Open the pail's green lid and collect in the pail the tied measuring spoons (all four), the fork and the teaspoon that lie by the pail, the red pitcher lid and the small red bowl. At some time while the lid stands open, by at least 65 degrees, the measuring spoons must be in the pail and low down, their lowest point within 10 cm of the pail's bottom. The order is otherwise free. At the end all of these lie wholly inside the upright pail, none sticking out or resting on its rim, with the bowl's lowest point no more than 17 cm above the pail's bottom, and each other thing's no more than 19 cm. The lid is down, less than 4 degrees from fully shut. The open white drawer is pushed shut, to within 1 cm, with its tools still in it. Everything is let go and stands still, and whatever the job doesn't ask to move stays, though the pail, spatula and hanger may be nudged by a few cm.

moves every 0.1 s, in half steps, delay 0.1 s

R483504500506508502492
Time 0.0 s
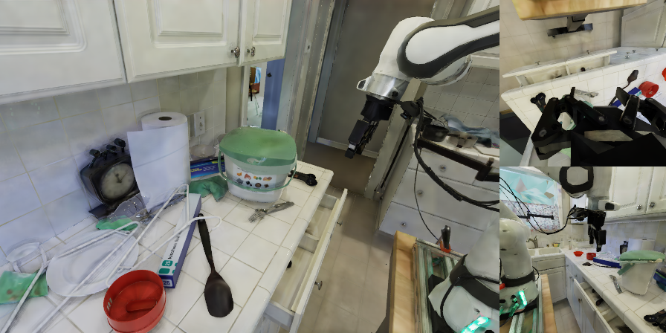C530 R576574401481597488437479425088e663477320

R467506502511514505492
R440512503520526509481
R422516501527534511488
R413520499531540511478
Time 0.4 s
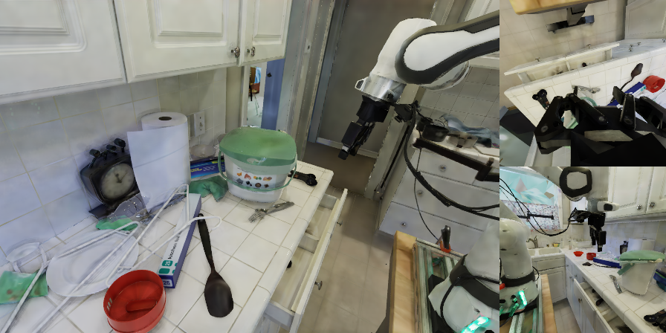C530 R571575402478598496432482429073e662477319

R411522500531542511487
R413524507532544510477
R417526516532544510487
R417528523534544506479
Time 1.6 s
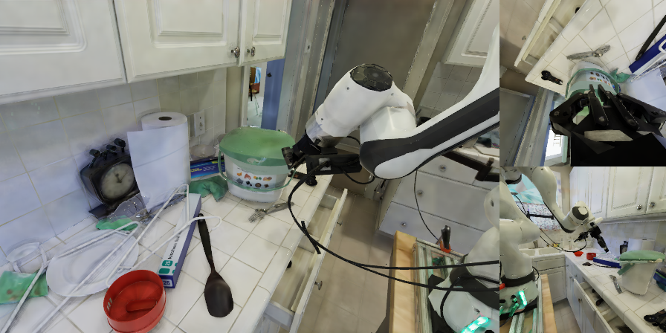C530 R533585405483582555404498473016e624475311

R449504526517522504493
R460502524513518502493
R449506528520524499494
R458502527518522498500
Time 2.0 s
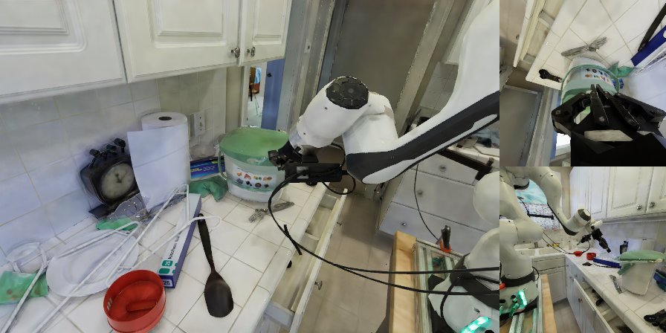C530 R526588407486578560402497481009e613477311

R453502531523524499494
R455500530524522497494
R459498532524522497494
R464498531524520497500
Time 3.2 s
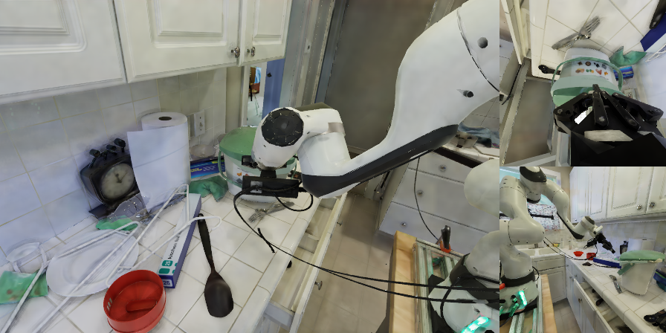C530 R513591411500567574400500500001e594487305

R493496514508508498500
R497496512506506499500
R498496511506506499500
R498496511504506498500
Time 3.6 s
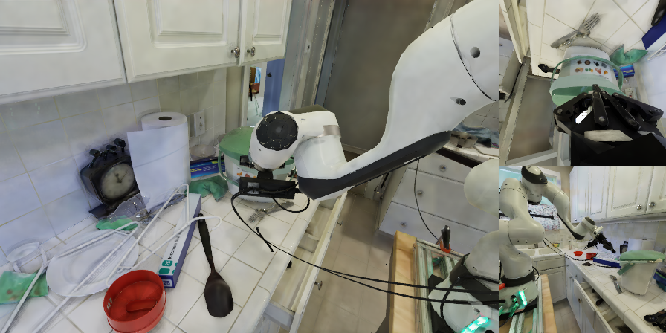C530 R512591412501566575400500502001e592489304

R497496508504504498500
R497498505
R498498503
hold
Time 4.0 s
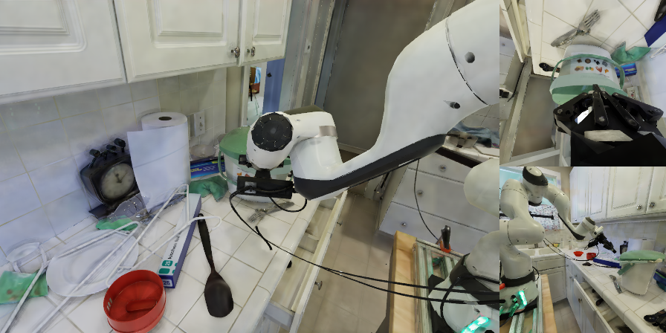C530 R512591413503565576400500504001e591490303

hold
hold
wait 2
R503514517
R504528534
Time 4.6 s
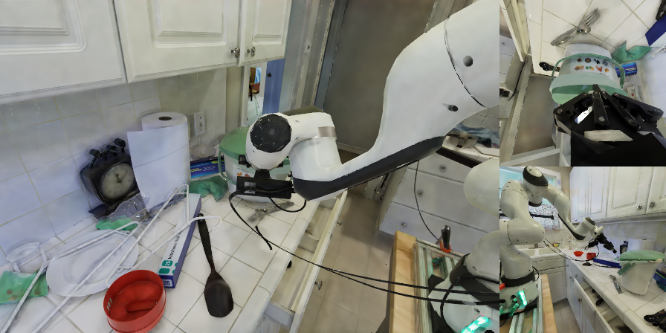C530 R512591413504564577400501504001e590491304

R505544554
R500552568
R498554571
R494552569502494501500
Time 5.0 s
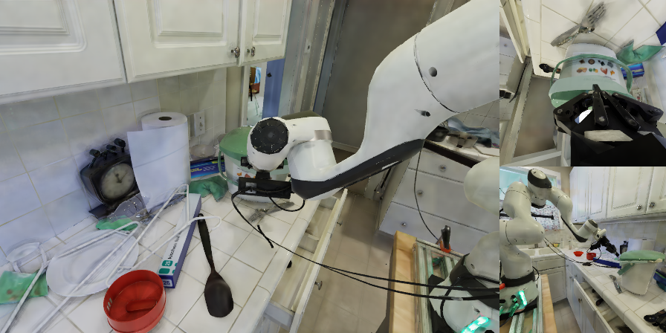C530 R515598422505565576400501506001e584494307

R491536549502494501500
R487518530503494502500
R485486514503494502500
R484460506501494503500
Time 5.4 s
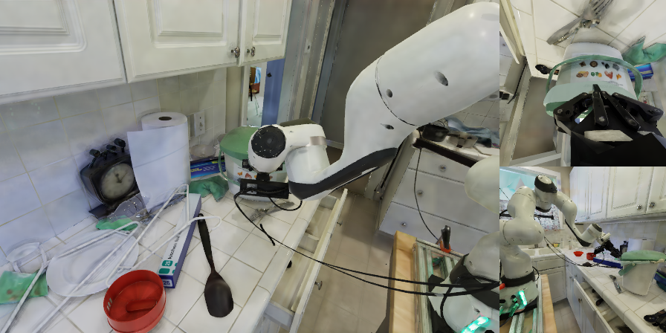C530 R515602428506564576400502506001e579498309

R488436504501494503500
R494418501501494503500
R506394499
R517378497
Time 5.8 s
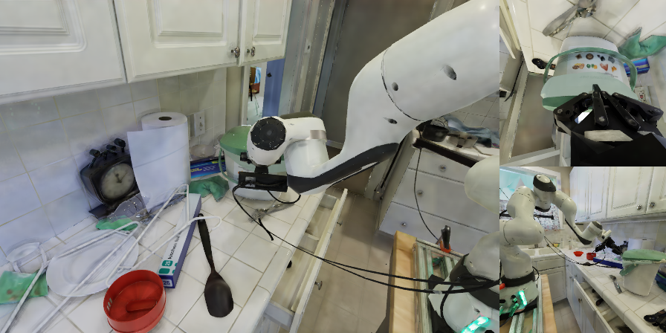C530 R513593430503562578400500504001e582496308

R522368500494498501500
R525368505491498499500
R525376520491498499500
R522382532490496500500
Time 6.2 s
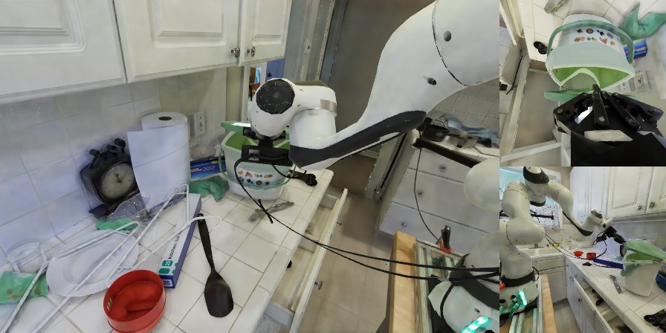C530 R515571432503561579400500504001e591488308

R522390549491496499500
R522394561491496499500
R522404575491498499500
R522412585493498500500
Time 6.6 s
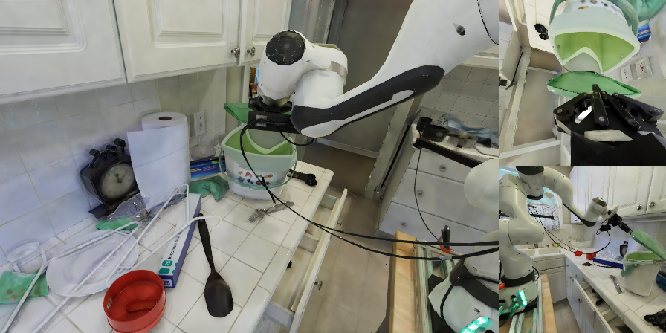C530 R517553441503562578400500504001e598483314

R520430588493496500500
R522444589493496500500
R519456583494496498500
R517468582494498498500
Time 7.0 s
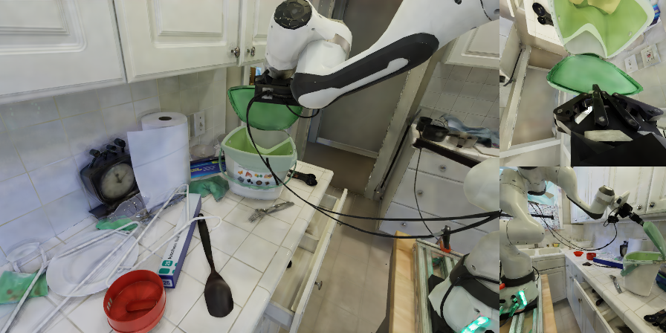C530 R521543455503563578400500504001e600480322

R516472583
R514476579
R513480577
R514484572
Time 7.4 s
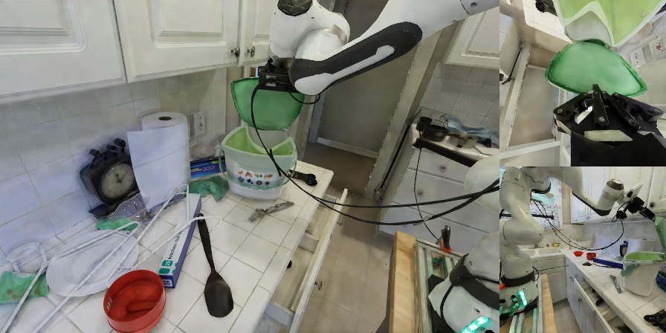C530 R523539467504564577400501504001e599480330

R507488551
R503492528
R496478492
R493466464
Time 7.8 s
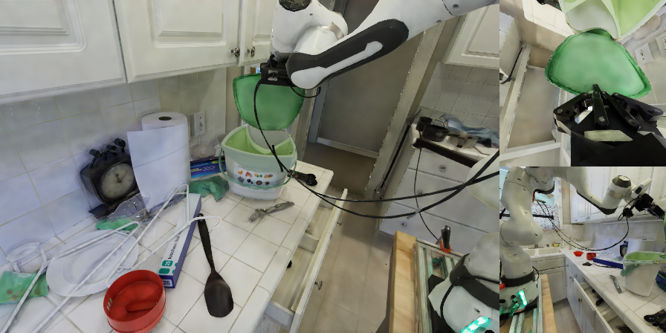C530 R524538473504565576400501505001e598481334

R494454448
R501452438
R508472457
R512494475
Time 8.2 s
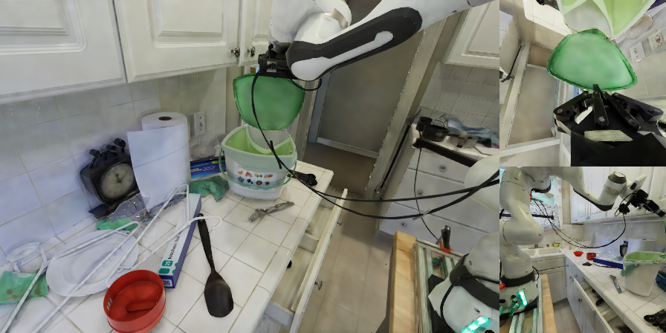C530 R522529465503564577400500504001e600479330

R517512492
R519516501
R518516502
R514512500
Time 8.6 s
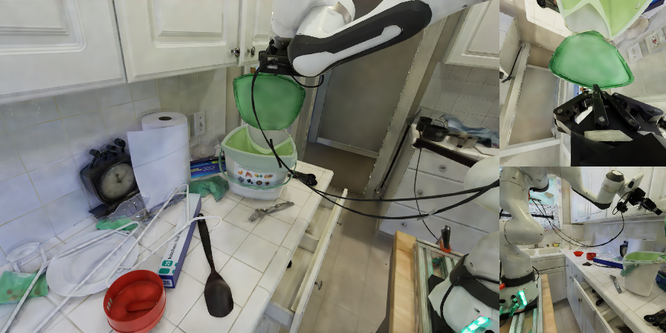C530 R522530464503564577400500504001e603478329

R510510500
R504506498
R500504500
hold
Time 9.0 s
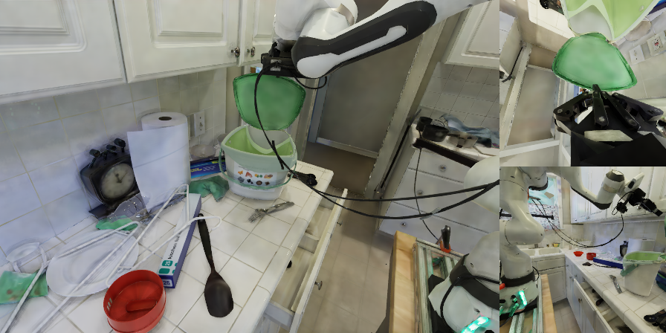C530 R524531464503565576400501503001e604478330

hold
hold
R497498501
hold
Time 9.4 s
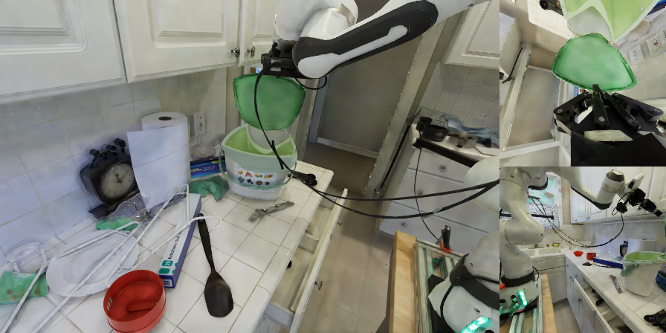C530 R524531464503565576400500503001e605477330

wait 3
R489508481497500501514
R480520458493502500500
R470532434487506501508
R467540420483508500500
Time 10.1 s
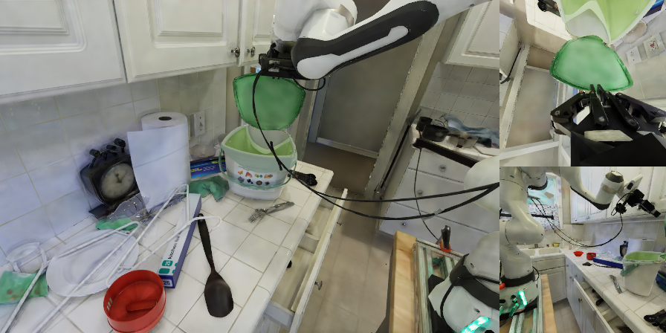C530 R521533460501566575400500502015e605477329

R467544413480510501500
R479534435483508500500
R482534434483510500507
R481538432481510499507
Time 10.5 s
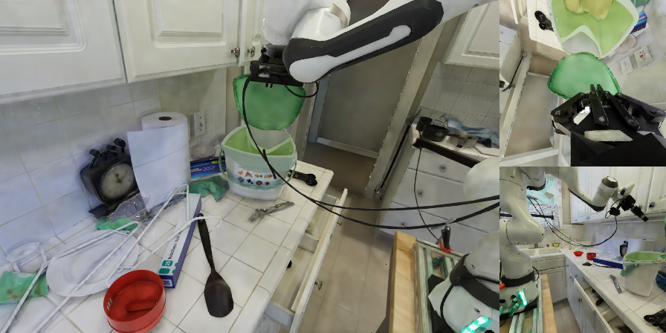C530 R515538449502571571400499504013e604478327

R475542420478512500505
R480532433484510499500
R477530431484510499508
R474530427484510499508
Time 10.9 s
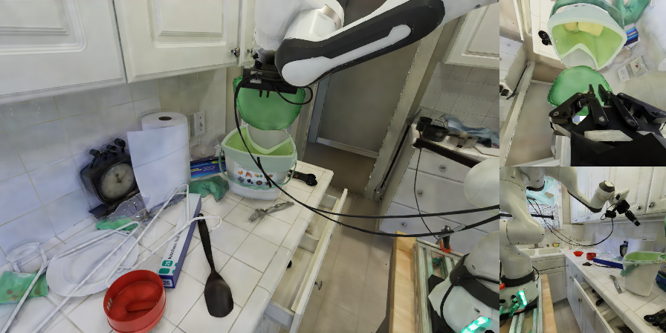C530 R512543441504575566400498507019e603478325

R470534417479510498505
R477524434484508499500
R476524433484510499506
R473526429481510499506
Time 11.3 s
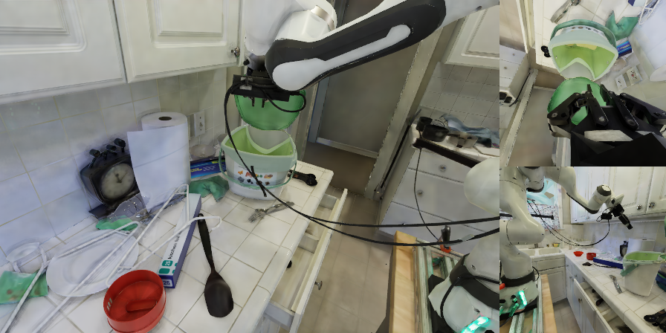C530 R508548431505579561400498510026e602479323

R468532418478510500506
R475522437484508499500
R475524437484508499505
R473530433484510499505
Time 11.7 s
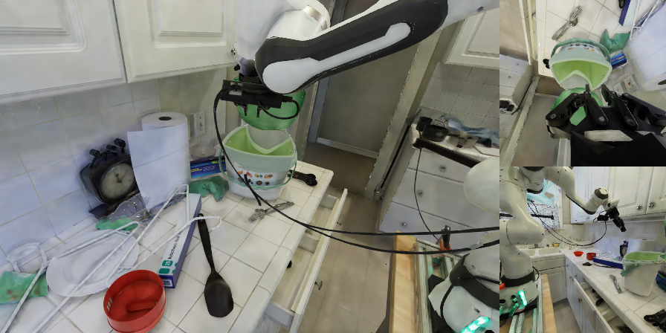C530 R503553420505584554401498512032e600480321

R467536424481510499505
R475526440485508497500
R474528439485508497500
R470530434484508499500
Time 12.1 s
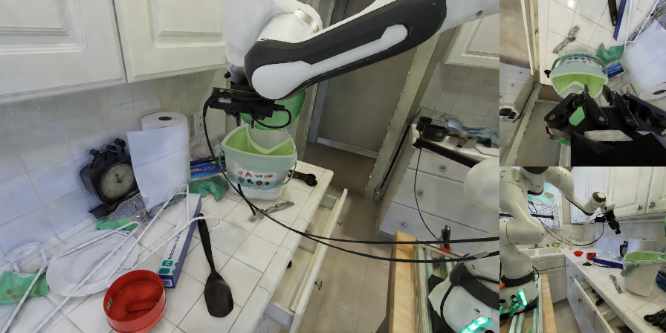C530 R499558410506587549401498515037e598481319

R465536423481510499500
R474526439487508498500
R472528438487508498500
R468534433486508500500
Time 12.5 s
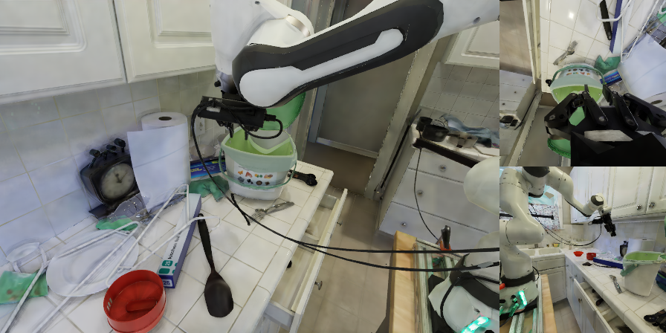C530 R495563402506590544402498517037e596483317

R463540422483508500500
R471530437487506498500
R471530437487506498500
R467534432484508499500
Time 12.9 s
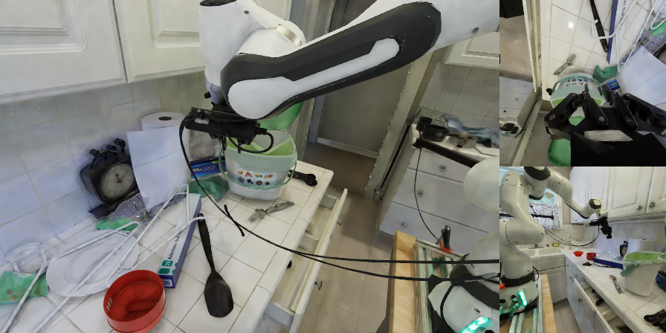C530 R491569393506592540402498519037e594485314

R462538421483508500500
R469530438486506500500
R467530434487506498500
R465534430484506499500
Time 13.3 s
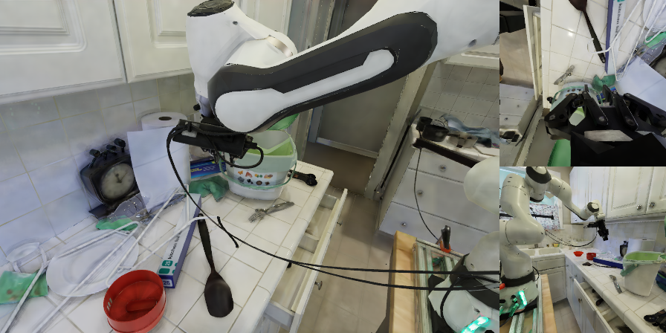C530 R487574384505594535402497522037e591487311

R460540420481506499500
R466530436486506500500
R466532433486506500500
R463534426484506499500
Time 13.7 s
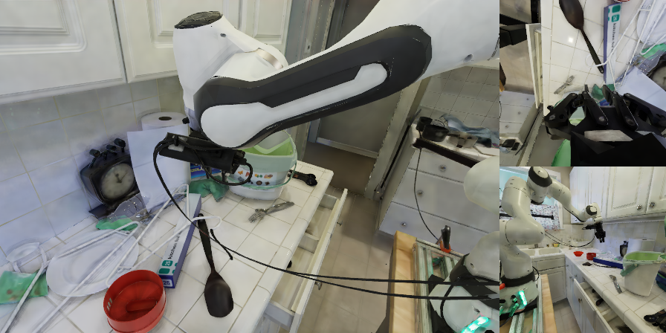C530 R483581374505595530403497524037e588490309

R458538416481506499500
R466530433484504499500
R464530432486504500500
R462534428484506499500
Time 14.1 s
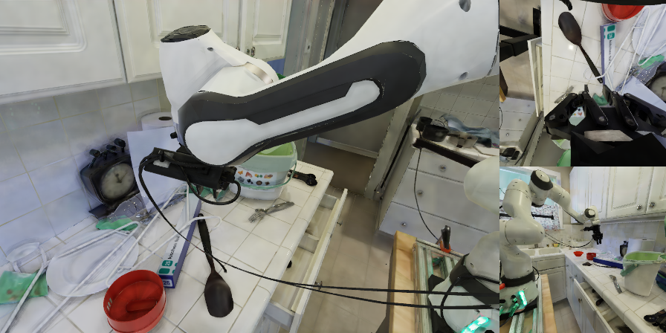C530 R479586364504597525403497526037e585493306

R456538415483506500500
R464530432484506499500
R462532428484504499500
R460534424483506500500
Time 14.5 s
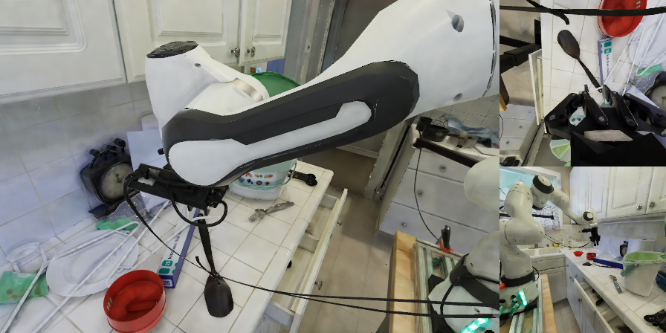C530 R475591356503598521404497528037e583496304

R455538414480506501500
R462528431483504500500
R462530428484504499500
R458534423483504500500
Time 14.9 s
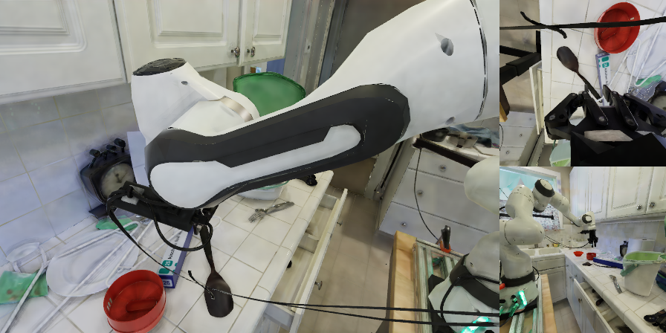C530 R471597347502599516405498530037e580500302

R454538411480504501500
R460528427483504500500
R462528428484504499500
R461526430483504500500
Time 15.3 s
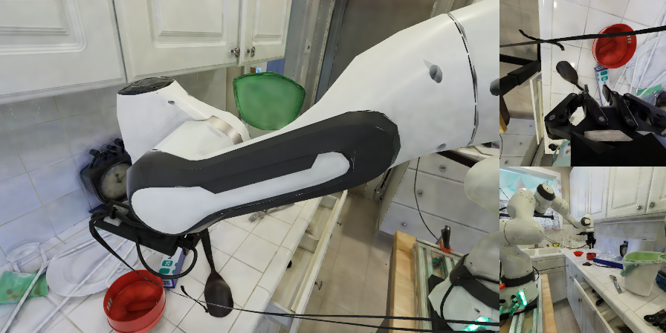C530 R467603337501599511405498532037e578504300

R462526428483504500500
R464522432483502500500
R467518442486502500500
R470512448486502500500
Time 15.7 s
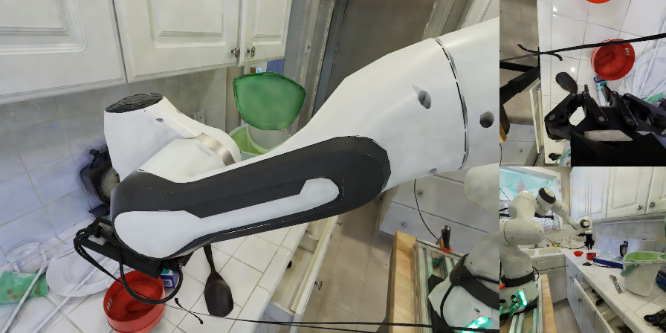C530 R464607331501600508406498533037e576508299

R474508453486502500500
R476504457486502500500
R478502458487502498500
R478502458487502498500
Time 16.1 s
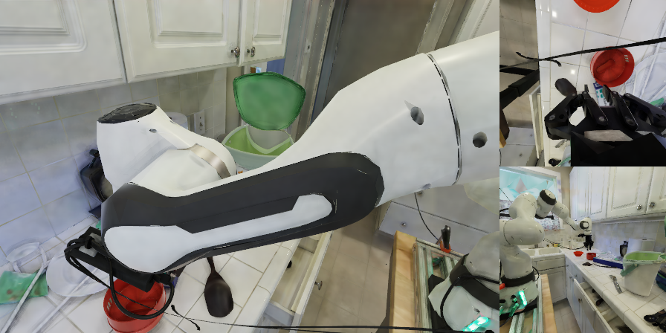C530 R462610327500600506406498534037e574510298

R478502458487500498500
R479504459487500498500
R483500464488500499500
R485498468488500499500
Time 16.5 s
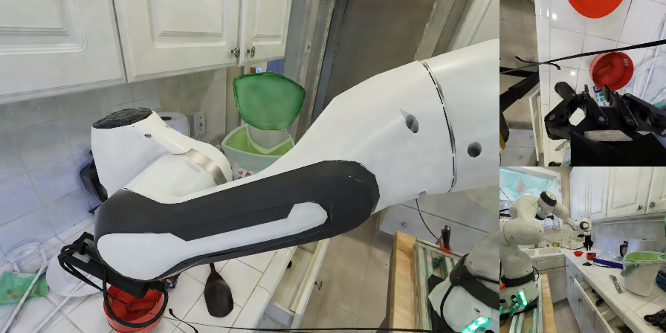C530 R460611325500600505406498535037e574511298

R486494471488500499500
R486492471488500499500
R486492471488500499500
R487492472488500499500
